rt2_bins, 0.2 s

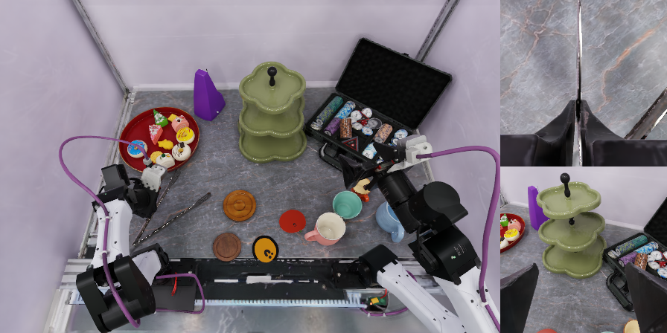R 200 -214 378, 93 37 4, 37 -93 -4, 87. L 191 346 67, 46 -18 -87, -41 -91 -3, 4. Camera -163 5 954, 49 4 -87, 2 -100 -3

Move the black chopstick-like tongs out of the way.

0 128 128 128 128 128 128 0 127 130 122 127 128 125 255
